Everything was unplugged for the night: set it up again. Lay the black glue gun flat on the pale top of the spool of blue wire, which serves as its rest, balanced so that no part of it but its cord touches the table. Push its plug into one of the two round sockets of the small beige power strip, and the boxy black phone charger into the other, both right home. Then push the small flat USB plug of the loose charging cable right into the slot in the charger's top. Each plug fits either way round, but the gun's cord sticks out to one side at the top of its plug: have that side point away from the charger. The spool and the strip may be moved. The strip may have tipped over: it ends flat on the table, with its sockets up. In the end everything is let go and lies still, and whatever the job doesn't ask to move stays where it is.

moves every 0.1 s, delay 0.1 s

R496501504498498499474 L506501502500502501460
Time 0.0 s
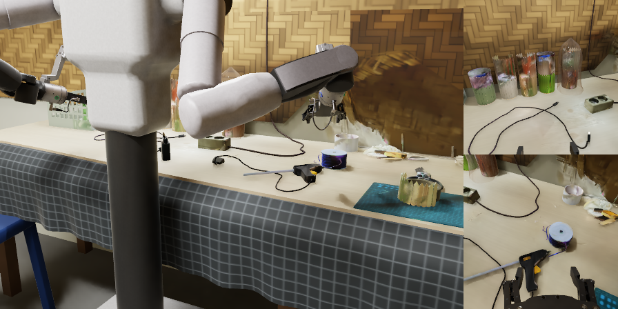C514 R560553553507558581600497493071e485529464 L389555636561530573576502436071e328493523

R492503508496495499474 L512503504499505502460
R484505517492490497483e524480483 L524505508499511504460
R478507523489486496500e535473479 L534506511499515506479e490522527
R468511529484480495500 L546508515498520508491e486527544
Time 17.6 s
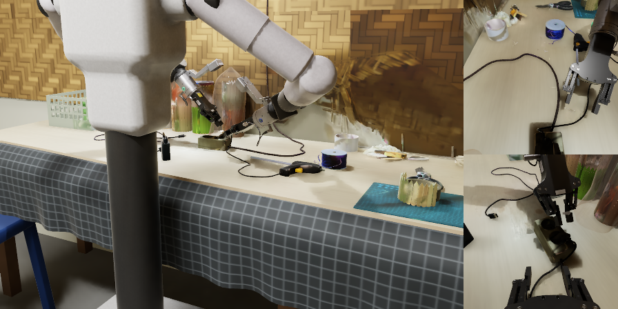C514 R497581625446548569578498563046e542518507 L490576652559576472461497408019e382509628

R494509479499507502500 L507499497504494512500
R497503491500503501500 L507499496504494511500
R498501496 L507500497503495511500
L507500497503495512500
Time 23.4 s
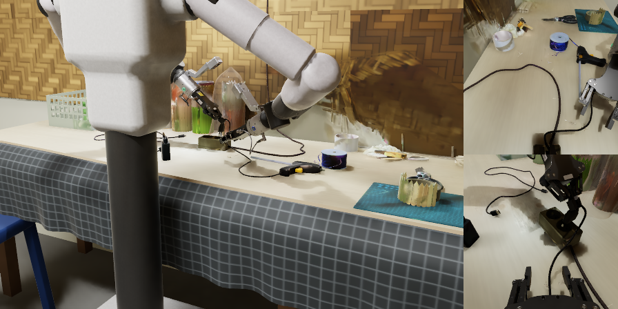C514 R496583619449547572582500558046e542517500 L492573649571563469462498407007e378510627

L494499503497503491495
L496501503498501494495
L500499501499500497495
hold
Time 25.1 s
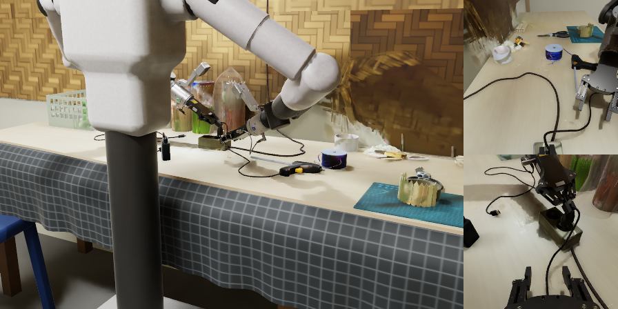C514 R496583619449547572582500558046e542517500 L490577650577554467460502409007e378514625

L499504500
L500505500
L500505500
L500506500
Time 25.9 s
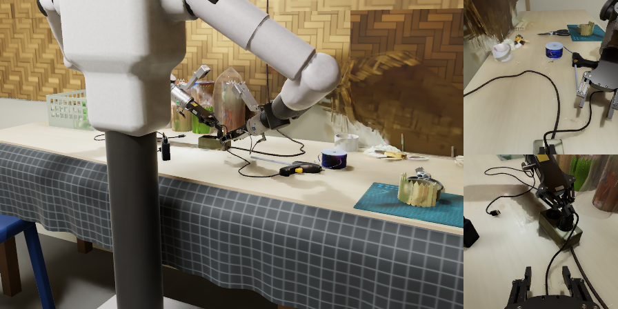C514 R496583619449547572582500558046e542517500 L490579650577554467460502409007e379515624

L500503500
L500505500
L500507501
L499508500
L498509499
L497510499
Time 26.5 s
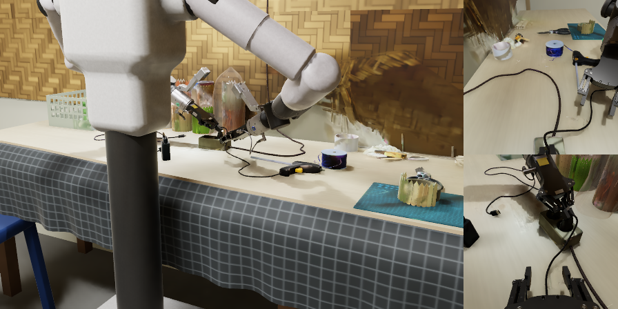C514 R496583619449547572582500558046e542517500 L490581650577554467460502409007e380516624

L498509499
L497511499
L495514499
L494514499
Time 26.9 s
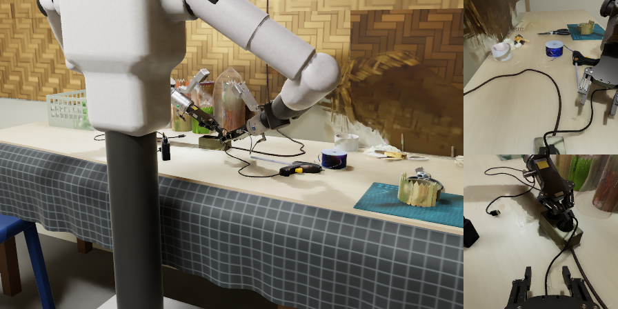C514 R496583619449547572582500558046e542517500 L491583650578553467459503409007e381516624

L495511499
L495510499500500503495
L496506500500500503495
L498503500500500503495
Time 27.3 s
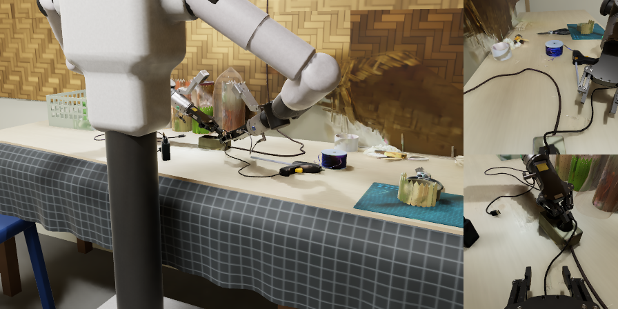C514 R496583619449547572582500558046e542517500 L491583650578553467459503409007e381517623

L498502500
L498499500
L498497501
L499497501
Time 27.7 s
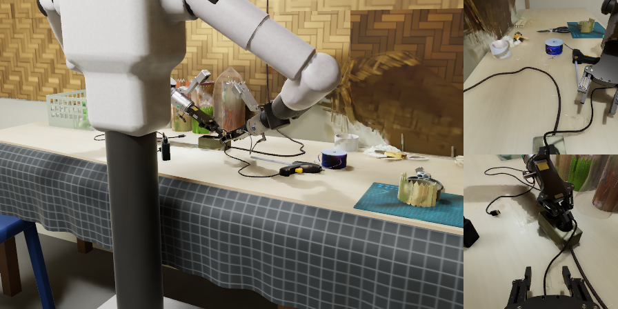C514 R496583619449547572582500558046e542517500 L490583650577555467459501409007e381516624

L499498502
L500498501
L499499502
L499499502
L499499502
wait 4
R504500499499503500500 L500500500500500500540
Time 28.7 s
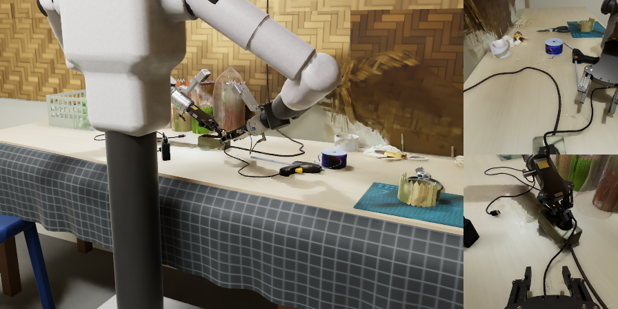C514 R496583619449547572582500558046e542517499 L490582650577555467459502409007e381516624

R508501498497505499500 L500500500500500500540
R516502494494510499500 L495496502500500500540
R522500492492514499500 L490493504500500500522
R529501488489518498500 L485489506501500500509
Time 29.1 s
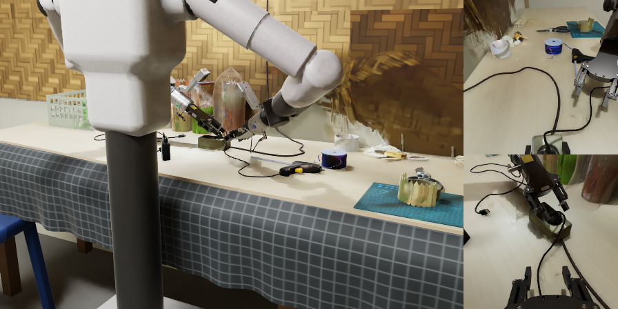C514 R502583618460554574589503545046e543514497 L488581651577555467459502409053e379515624

R534501487487521497500 L482487506501501500500
R535500486486522497500 L483489501505506500500
R535499485486522497500 L486493497508510499500
R531499479486522499500e496499488 L489496490513516499500
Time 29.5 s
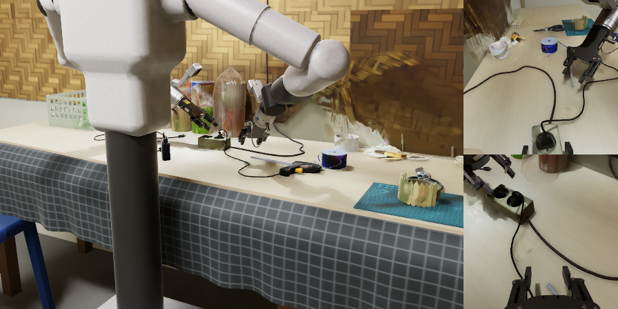C514 R518583613487570571599505513046e544510492 L482577652574557464452508413056e374512625

R528499474487523500500e494501486 L488499487517519499500
R521501466487524503500 L489498484518521498500
R517502460487523504500 L488499484517522499500
R519501458486523503500 L489499484518522499500
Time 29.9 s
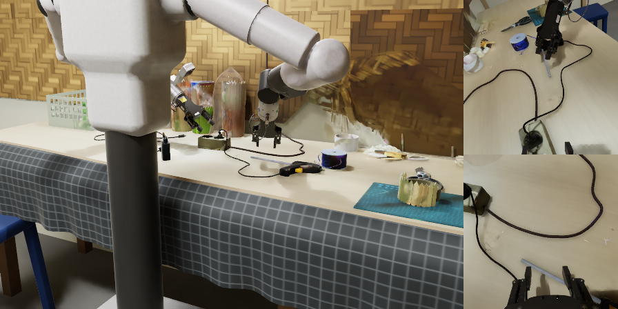C514 R528583600507582557597508477046e543508487 L476577646564565459429529435056e372509627

R519501458486524503500 L489499484518521498500
R518500460487523503500 L489498484518521498500
R519500461488523503500 L489499484518522498500
R517500467490519502500e497499493 L491497484518522498500
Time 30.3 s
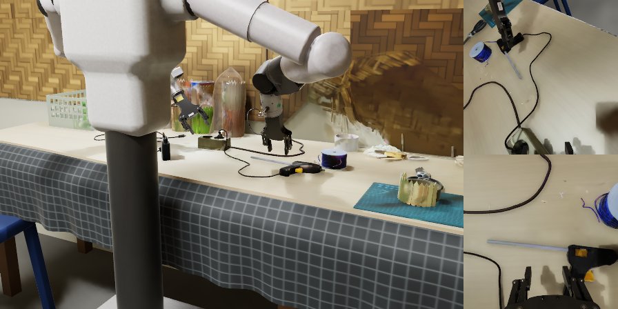C514 R536583583519592535582504443046e543505484 L471577640552575460415544471056e369505628

R514500472491516502500e498499495 L490498484517521498500
R507501481494511503500 L490497483517521498500
R506500488496507501500 L490498483518522498500
R505501493498504500500 L491498482518522498500
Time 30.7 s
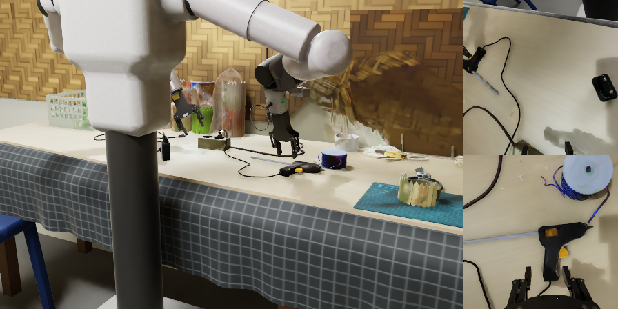C514 R540583575521595522572500430046e543504483 L466577635542584467413548511056e366502628

R502501498 L490498482517522498500
Re505491503 L490498482517522498500e489502495
Re506490503 L490497482517521498500e488504494
L490498480516521498500
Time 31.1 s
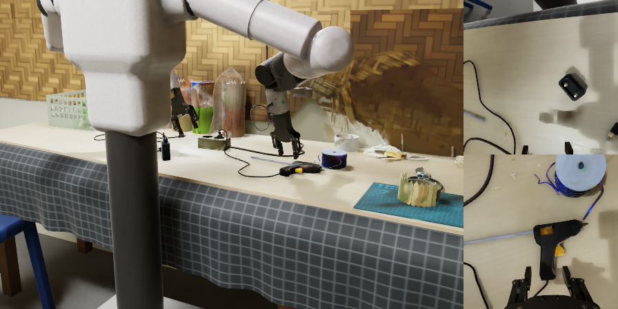C514 R541583574522595522571500429046e543503483 L461577630535591478423541549056e362501627

L490499480517522498500
L490499480517522498500
L489499479516522498500
Re505492503 L489499479516522498500
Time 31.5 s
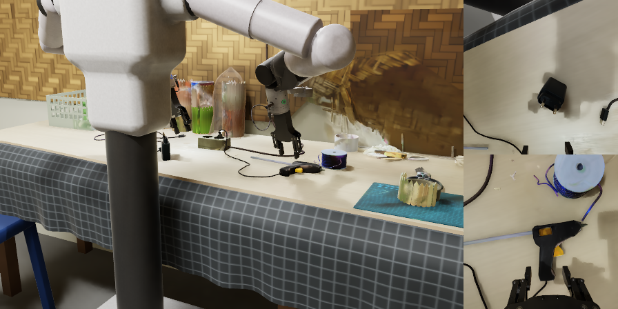C514 R541584574522595522571500429046e544502484 L457576624532594493444525579056e358501626

Re505491504 L489499479516522498500
R501499500 L490500480513519499500
L491500482511516499500
L494500487507511499500
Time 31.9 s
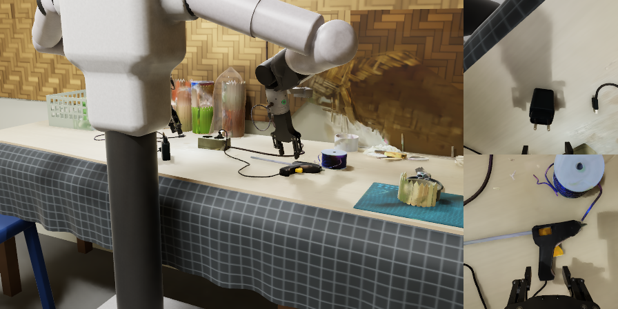C514 R541583574522595522571500429046e545500484 L453576619534594506468506595056e354500624

L496501488504507500500e498492502
L498501493502503500500e501492503
Re503494502 L500500497
Re503495502 L500500499
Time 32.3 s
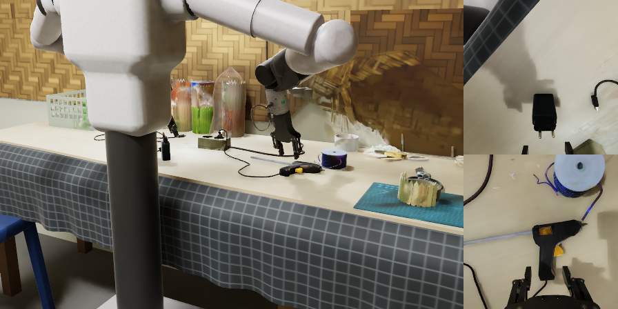C514 R540584574521595522570500429046e545500484 L452576617534594507474502596056e353499624

L500500498
L501500498
L501500497
L501500498
L501500498
hold
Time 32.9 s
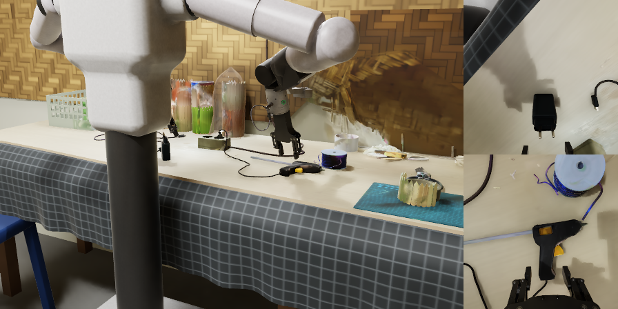C514 R541584574522595522571500429046e546499485 L452576617535594507474502596056e353498624

hold
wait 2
R500504500
R501509500
R501516499
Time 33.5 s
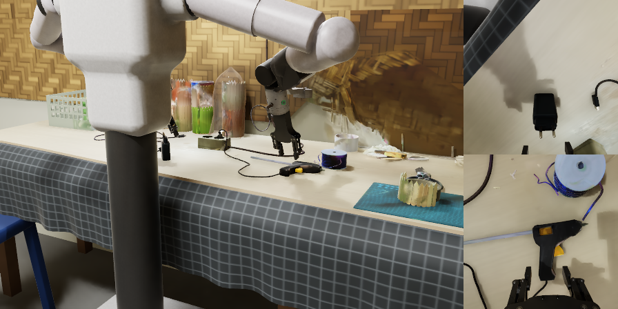C514 R541585574522595522571500429046e545500485 L452576616535594507474502596056e353498624

R500521499
R498522498
R498520498
R499517498
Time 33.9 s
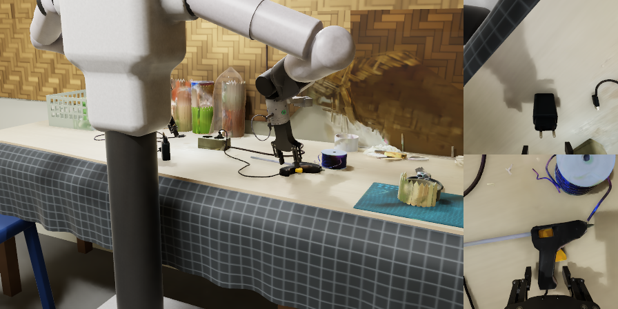C514 R541592574522595522571500429046e544504485 L452576616535594507474503596056e353498624

R499514498
R499508499
R499504499
hold
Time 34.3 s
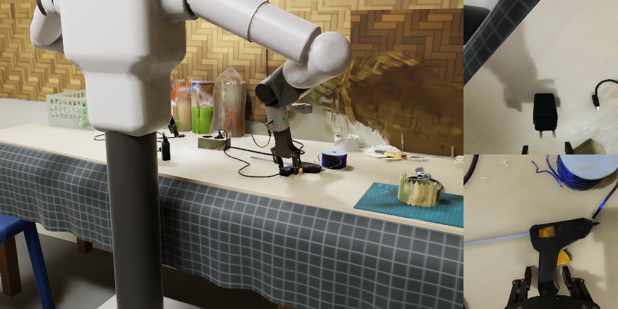C514 R541595574522595522571500429046e543506485 L452576616535594507474503596056e353498624

hold
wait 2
R499501499500499500460
R499501499500499500460
R500500499500500499466
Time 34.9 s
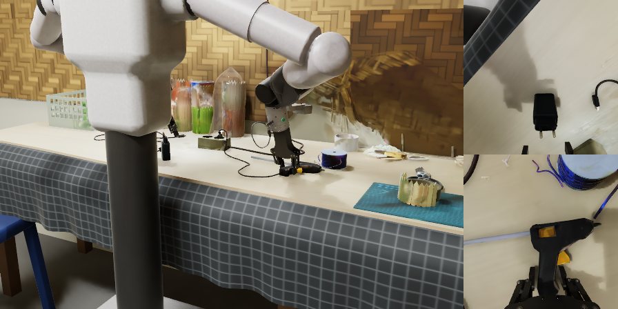C514 R541596574522595522571500430031e543506485 L452576616535594507474503596056e353498624

R500500499500500500469
R500500500500500500469
R500500500500500500469
hold
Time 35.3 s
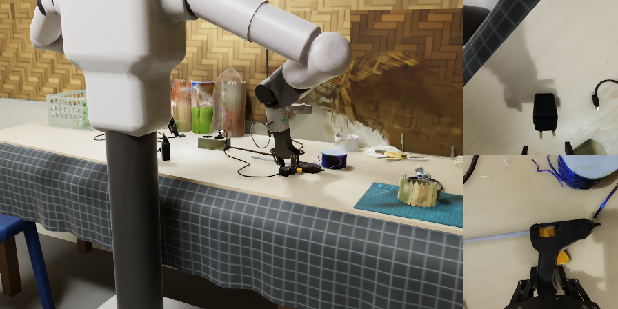C514 R541596574522595522571500430031e543505485 L452576616535594507474503596056e353498624

hold
R500494500
R500489500
R502475502
R503465502
R518465510
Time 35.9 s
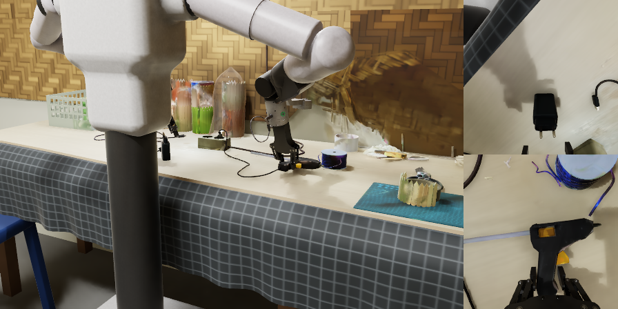C514 R540588573521596521571500429031e545502485 L452576616535594507474503596056e353498624

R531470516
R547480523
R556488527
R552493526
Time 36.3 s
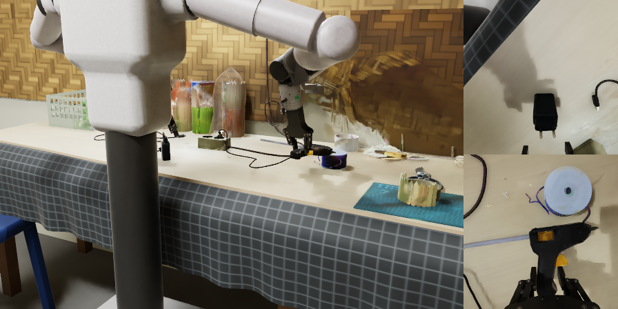C514 R556581579521595521572499430013e546500488 L452576616535594507474503596056e353498624

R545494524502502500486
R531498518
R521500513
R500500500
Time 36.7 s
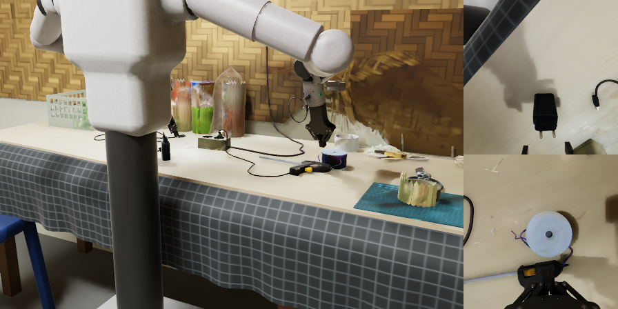C514 R569580586522595521571500429000e546505492 L452576616535594507474503596056e353498624

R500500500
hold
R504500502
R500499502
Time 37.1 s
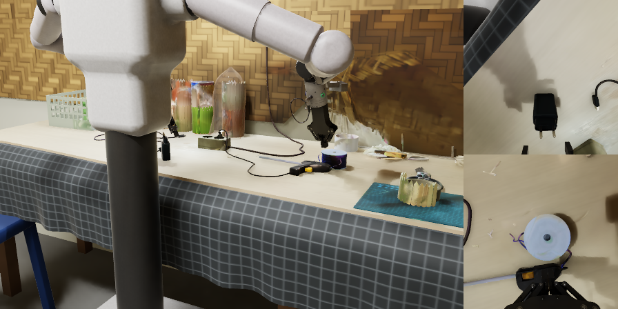C514 R569580585522595522571500429000e546505492 L452576616535594507474503596056e353498624

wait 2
R494501499500500500540
R489502496500500500540
R477505489499499500539
R470507483499499500520
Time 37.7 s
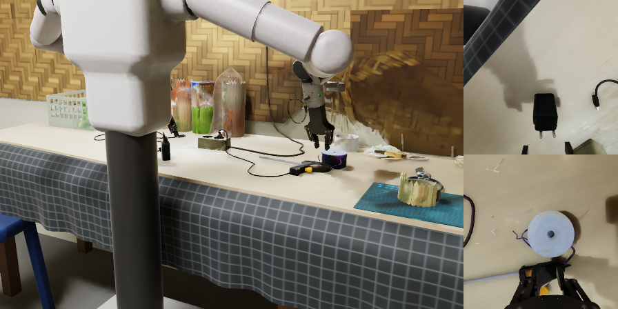C514 R565581584522595522570500429040e546504491 L452576616535594507474503596056e353498624

R461511479500499500507
R458515477
R467519481
R479521487
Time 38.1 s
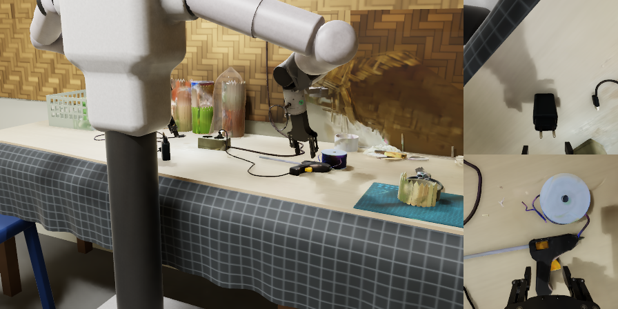C514 R551586577522595522571500430047e545501486 L452576616535594507474503596056e353498624

R490521494
R494520498
R499518499
R499515499
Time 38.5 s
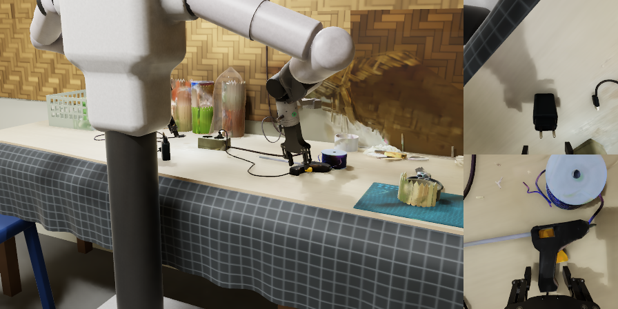C514 R549594576522595522571500430047e544504486 L452576616535594507474503596056e353498624

R499508499
R499503500
hold
hold
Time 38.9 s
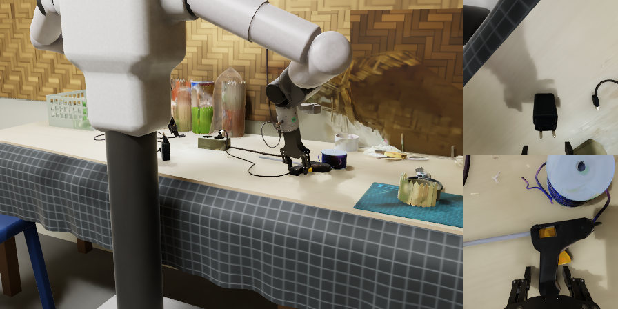C514 R548596576522595522571500430047e543506486 L452576616535594507474503596056e353498624

hold
hold
R501500500500500500460
R501500500500500500460
R500500500500500500465
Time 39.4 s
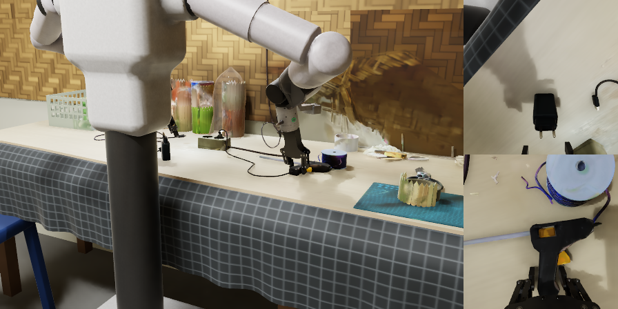C514 R548596576522595522571500430031e543506486 L452576616535594507474503596056e353498624

R500500500500500500469
R500500500500500500469
R500500500500500500469
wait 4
R500496500
R500492500
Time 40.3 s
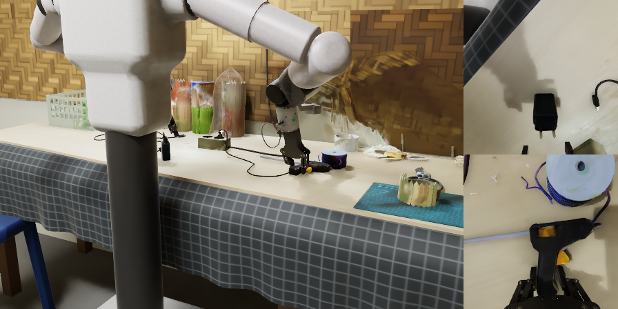C514 R548596575522595522571500430031e544505486 L452576616535594507474503596056e353498624

R501483501
R502476501
R503471501
R503470501
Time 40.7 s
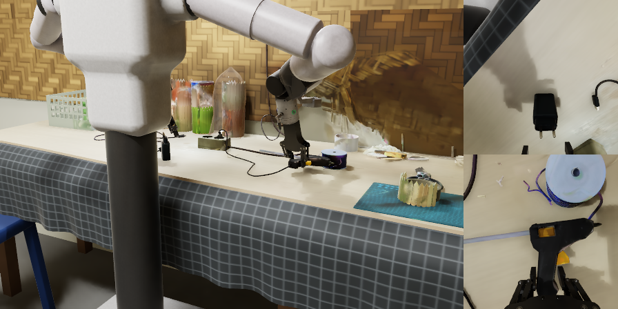C514 R548588576521595522571500429031e545501485 L452576616535594507474503596056e353498624

R507474503
R510479505
R520485510
R528491514
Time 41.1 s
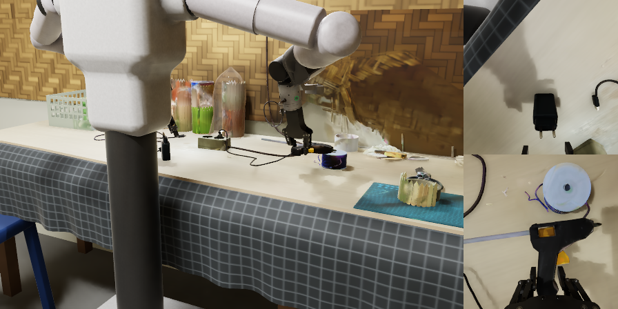C514 R551580577521595521572500430031e547498486 L452576616535594507474503596056e353498624

R533495518
R533497520
R532499518
R529500516
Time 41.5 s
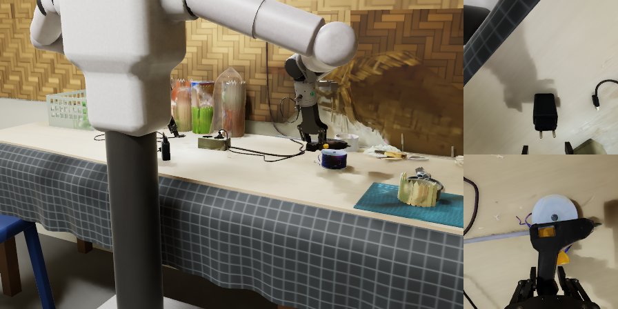C514 R564580583522595521572499430031e546502490 L452576616535594507474503596056e353498624

R520502512
R513503509
R506506505
R504508503
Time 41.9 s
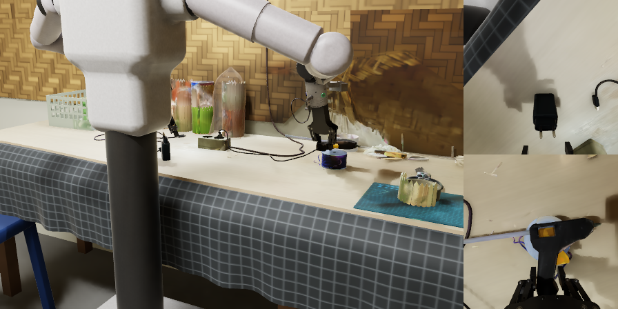C514 R571581586522595522571500430031e546506493 L452576616535594507474503596056e353498624

R501510501
R500509500
R499506500
R499503500
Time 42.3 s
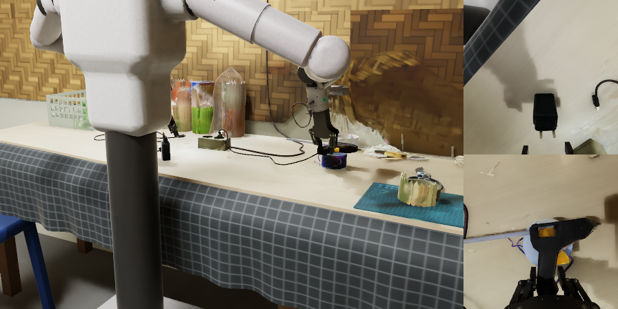C514 R571584587522595522571500430031e546508494 L452576616535594507474503596056e353499624

hold
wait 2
R501500500500500500517 L496504499
R500501500500500500517 L492508497
R500500501500500500515 L485515494499501500500
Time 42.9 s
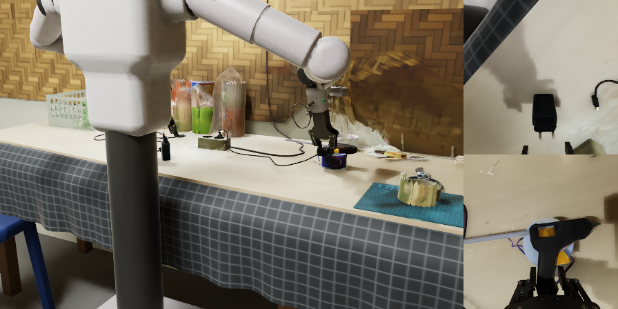C514 R571584587522595522571500430044e545508494 L451577616535593508474502596056e352499623

L482520492
R499495499 L484519494
R497489497 L489514494
R496478495 L493511497
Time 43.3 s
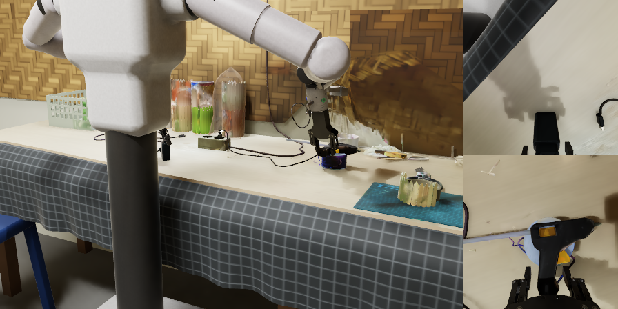C514 R570583587521595522571500430047e546506493 L446584614535593507475503597056e348499621

R495471493 L493511498e498497500
R497474494 L496507500e499496501
R498482495 L498502502
R499492497 L500499502
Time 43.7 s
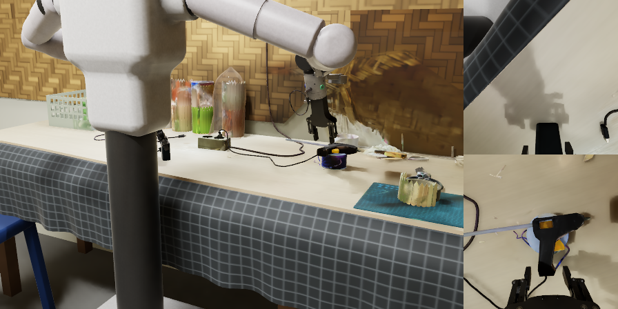C514 R568573585521595522571500430047e547501491 L444587614535594506475503597056e348498621

R500497498
hold
hold
hold
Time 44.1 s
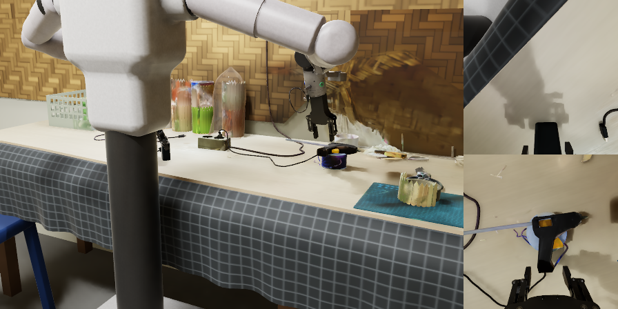C514 R568573584522595522571500430047e548500490 L444587614535594506475503597056e348498621

hold
R496500503501497500500 L500500500500501500460
R492500506502495500500 L500500500500501500460
R484501511504490500500 L499500500500500500460
R477502515506486500500 L499501500500500500463
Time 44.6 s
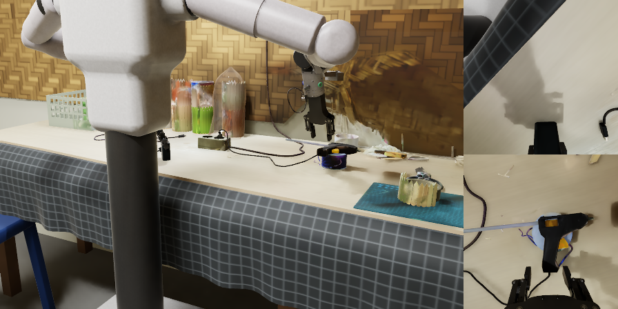C514 R565573587520594527576503436047e547500490 L444587614535593506475503597038e347498621

R467503519508481501500 L499501500500500500463
R462504522509477501500 L500501500500500500463
R458504524510476501500 L500494499
R456505525510475501500 L500488499
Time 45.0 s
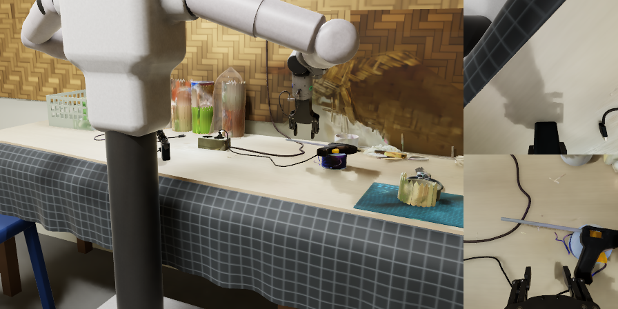C514 R551573597509589545592510463047e547500489 L444586613535594506475503597038e347498621

R454505526511475501500 L502485501496496500490
R455504526511475501500 L503486503492492501490
R456503527511475502500 L503491505487487502490
R458503528511476502500e496521514 L504495505484484502490
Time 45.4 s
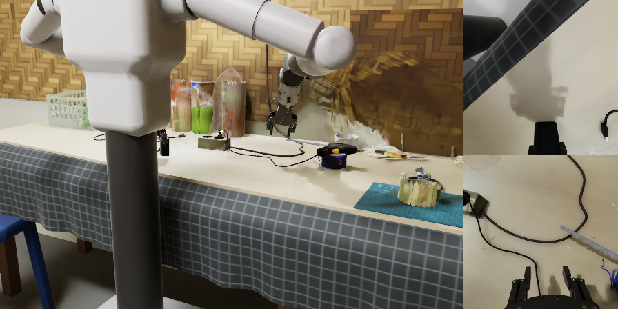C514 R533574608488581558599514501047e546505491 L444582612533594497464516592038e347497621

R458503529511476501500e495523518 L505497506483482502490
R456503529511476501500 L505497506482481503490
R457502529511476501500 L505498505482481503490
R458501530511476501500 L505499505482481503490
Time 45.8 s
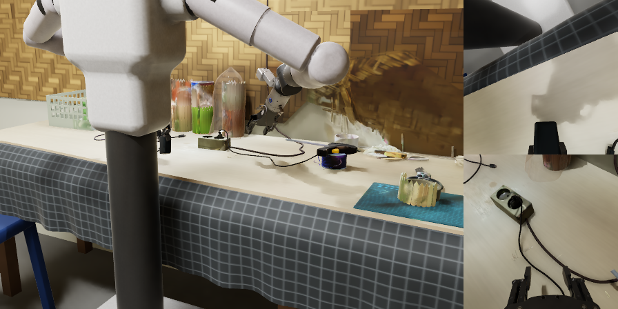C514 R515576619466571562592511538047e544512500 L446581612532592479441537572038e349497622

R458501529511476501500 L504500505481482503490
R459501529511476501500 L505500505481482503490
R466501526510480501500e488520534 L504501505482481503490
R471501523508484501500e488517531 L504502503482481504490
